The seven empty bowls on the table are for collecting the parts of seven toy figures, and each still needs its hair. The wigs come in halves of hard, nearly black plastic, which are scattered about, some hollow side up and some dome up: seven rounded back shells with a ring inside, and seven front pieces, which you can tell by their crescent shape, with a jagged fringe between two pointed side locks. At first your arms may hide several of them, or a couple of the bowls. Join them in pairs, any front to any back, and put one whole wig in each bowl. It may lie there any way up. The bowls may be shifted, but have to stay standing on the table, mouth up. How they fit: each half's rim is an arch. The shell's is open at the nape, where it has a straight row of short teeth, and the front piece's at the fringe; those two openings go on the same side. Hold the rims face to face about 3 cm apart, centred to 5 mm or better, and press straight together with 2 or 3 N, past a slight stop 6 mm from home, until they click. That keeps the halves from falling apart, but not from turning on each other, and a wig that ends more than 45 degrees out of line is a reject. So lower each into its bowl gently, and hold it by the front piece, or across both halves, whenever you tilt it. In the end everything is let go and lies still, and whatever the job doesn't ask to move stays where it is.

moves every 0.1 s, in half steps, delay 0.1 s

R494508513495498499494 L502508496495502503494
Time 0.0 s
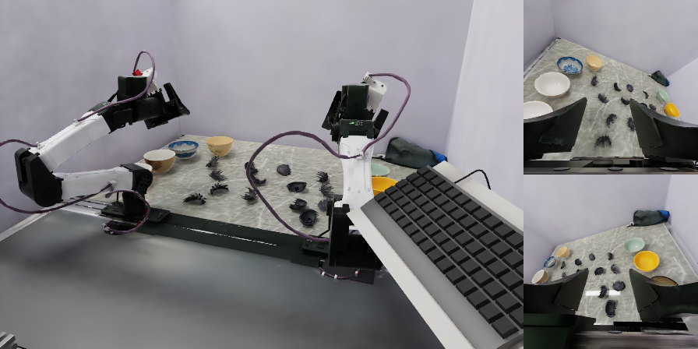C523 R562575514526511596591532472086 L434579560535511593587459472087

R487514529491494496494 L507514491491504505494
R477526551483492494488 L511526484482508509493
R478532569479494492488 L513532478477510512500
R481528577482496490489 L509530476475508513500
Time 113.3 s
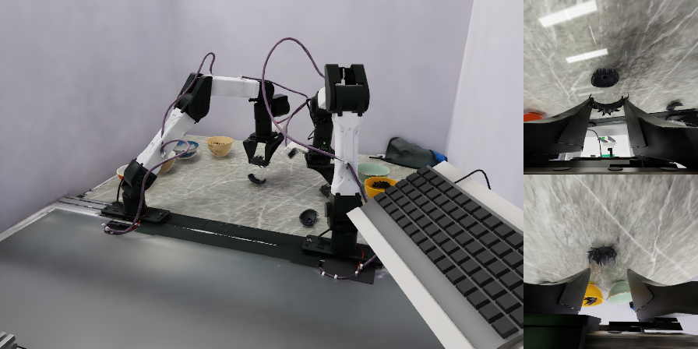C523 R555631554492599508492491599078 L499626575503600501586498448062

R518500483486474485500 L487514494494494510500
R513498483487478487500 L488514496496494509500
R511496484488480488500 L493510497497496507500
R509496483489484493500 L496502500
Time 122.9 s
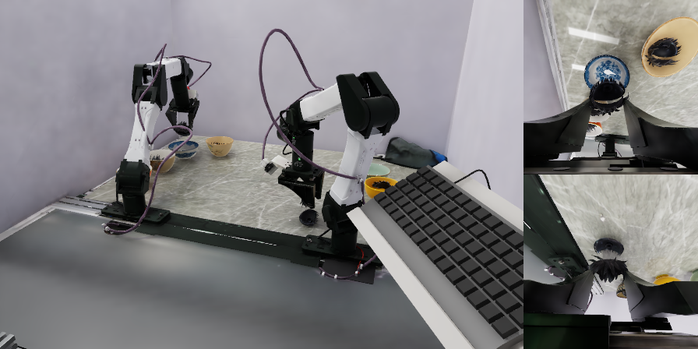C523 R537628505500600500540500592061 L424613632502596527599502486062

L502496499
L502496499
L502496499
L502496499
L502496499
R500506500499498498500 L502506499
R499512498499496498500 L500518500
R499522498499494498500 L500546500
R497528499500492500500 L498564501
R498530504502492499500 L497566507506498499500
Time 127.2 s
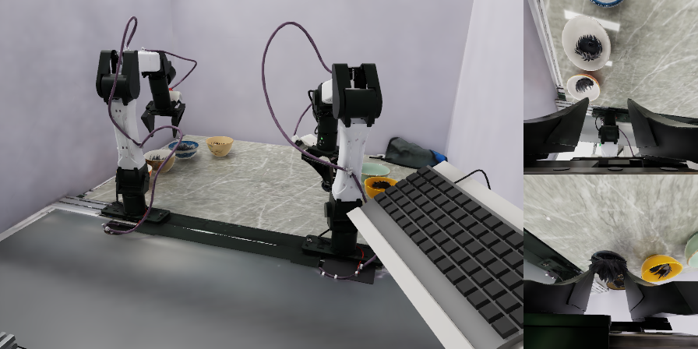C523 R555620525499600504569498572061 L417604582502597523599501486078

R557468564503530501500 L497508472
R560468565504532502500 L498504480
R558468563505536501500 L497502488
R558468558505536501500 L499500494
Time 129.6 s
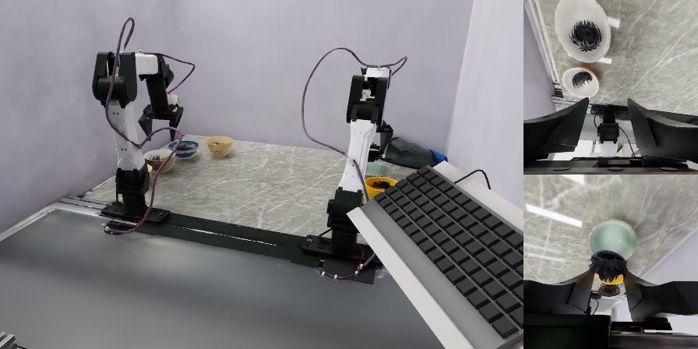C523 R594613569502599512600498500061 L416606577502598521599501487078

R519496505502512496500
R516494500500508496500
R513490499500506496500
R512490497500506496500
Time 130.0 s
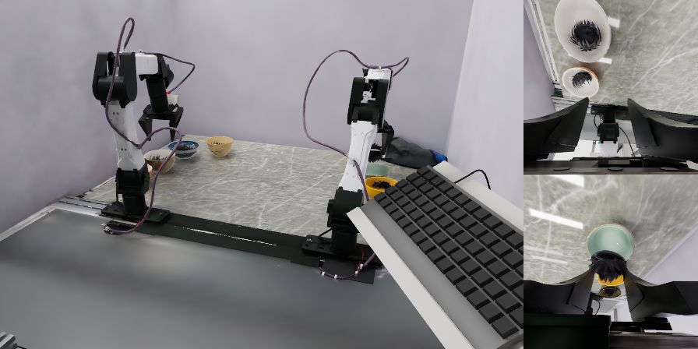C523 R595614570503599512600498497061 L416606577502598521599501487078

R513490499501506495500
R511490498
R509492499
R506492499
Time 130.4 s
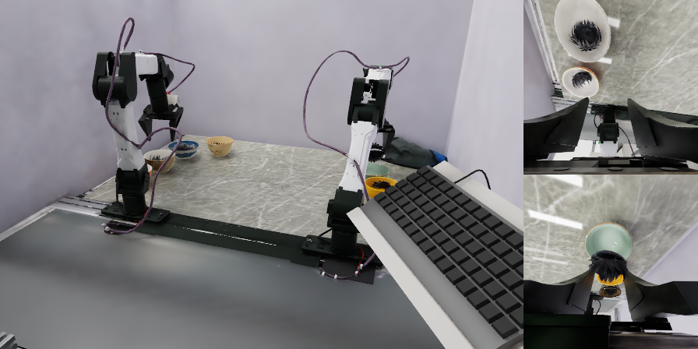C523 R596614570504599512600497495061 L416606577502598521599501487078

R503494501
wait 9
R498508501
R498520501
R498550501
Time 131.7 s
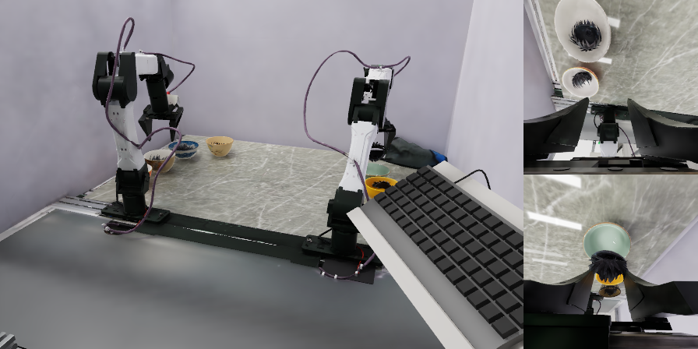C523 R597614570505599511600495494061 L416606577502598521599501487078

R498568501
R501546506506498499500
R505540516512498497500
R506538522514498496500
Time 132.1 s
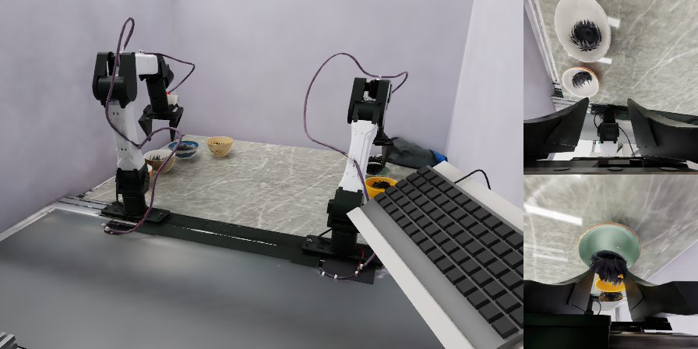C523 R596625567503600507600497494061 L416606577502598521599501487078

R504542514511498498500
R503538512508498498500
R504520514508498498500
R503510512508498498500
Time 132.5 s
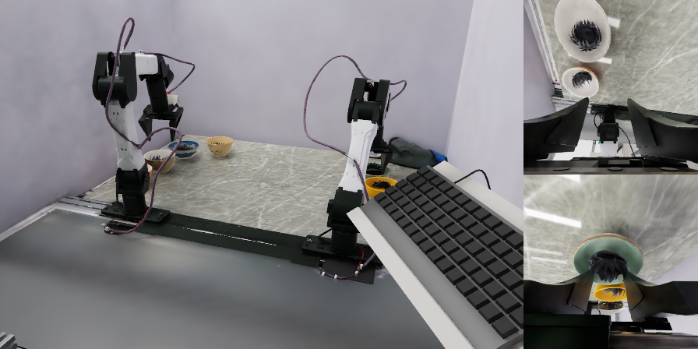C523 R596632568504600509600496494061 L416606577502598521599501487078

R502502508506498499514
R499502503504498500510
R498500501503498501508
hold
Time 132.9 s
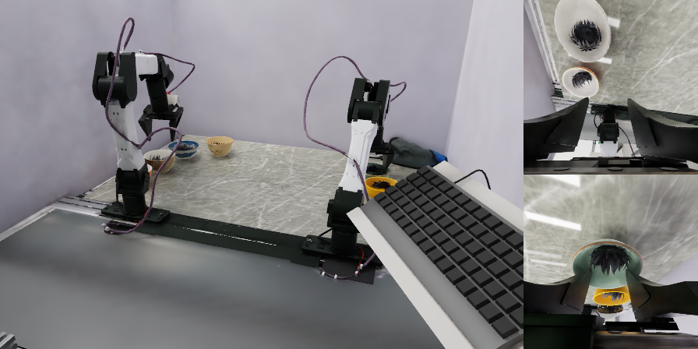C523 R597633569505599511600495494071 L416606577502598521599501487078

R497496499
R497494499
R500484500
R500474500
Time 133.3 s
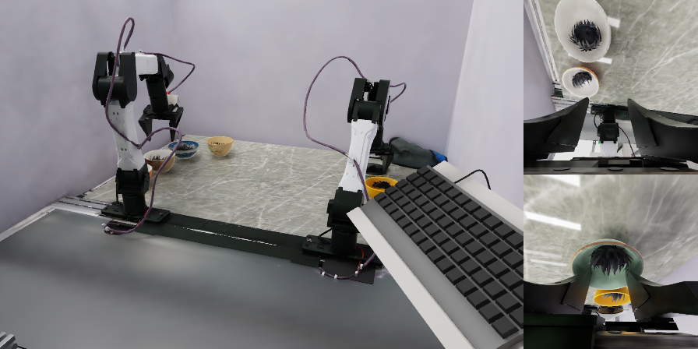C523 R596633569505599511600495494071 L416606577502598521599501487078

R499450498
R498424497
R490402476503504501507
R479396450503510501507
